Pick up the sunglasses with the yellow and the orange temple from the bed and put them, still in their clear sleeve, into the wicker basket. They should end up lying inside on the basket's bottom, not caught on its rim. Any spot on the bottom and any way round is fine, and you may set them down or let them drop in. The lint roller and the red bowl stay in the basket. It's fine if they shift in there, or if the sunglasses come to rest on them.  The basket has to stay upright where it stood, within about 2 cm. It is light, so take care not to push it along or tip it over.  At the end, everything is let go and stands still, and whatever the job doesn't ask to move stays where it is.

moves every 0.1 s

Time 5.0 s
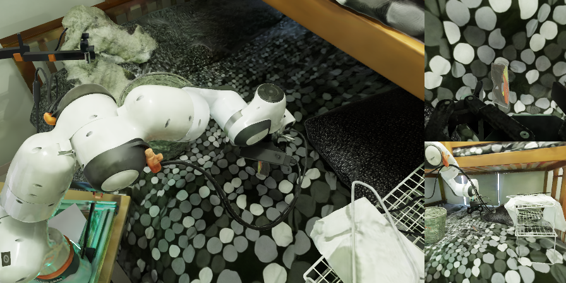C552 R542739422505599513403502525088e449625352

R523520539500489501500
R520517533499491501500
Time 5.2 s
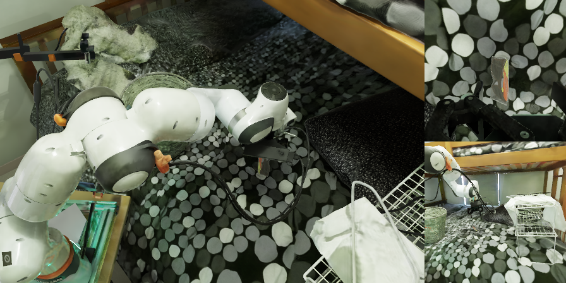C552 R543741427504599513402501520088e452629354

R519516531499494501500
R519513527499496501500
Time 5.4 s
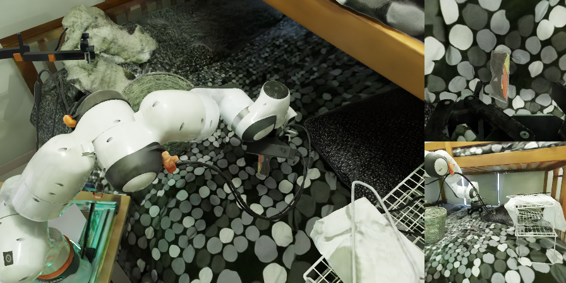C552 R545744431503599513402501518088e454633356

R518510524
R517509520
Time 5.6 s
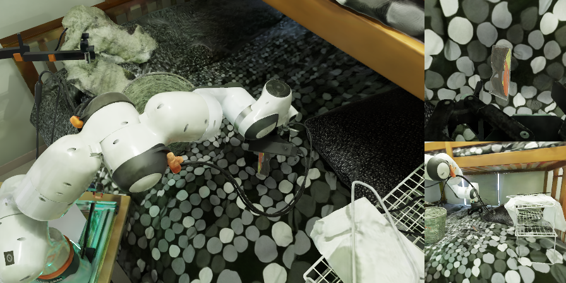C552 R546745434502599514401500517088e456636358

R516507517
R514506514
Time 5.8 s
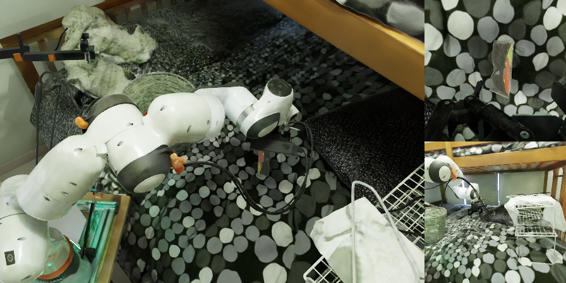C552 R547747436502599514401500516088e457639359

R513505512
R512505510
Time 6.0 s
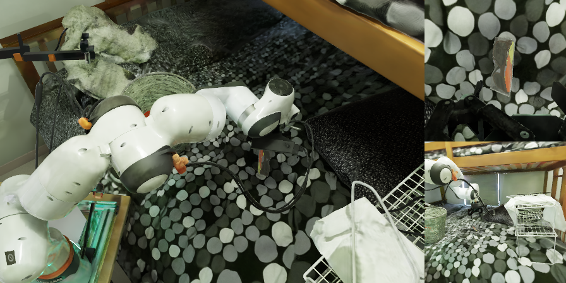C552 R548747438502599514401500516088e458641360

R511504510
R511504509
